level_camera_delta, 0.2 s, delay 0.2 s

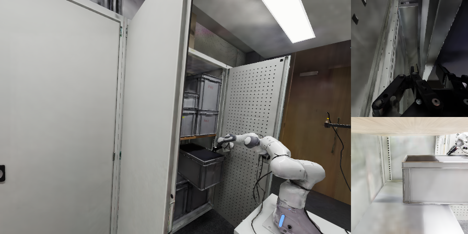R 549 523 1600, -34 75 57, -86 0 -52, 41. Camera 854, 1 8 100, 100 -9 0

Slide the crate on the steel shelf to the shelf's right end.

R503459429498496497506
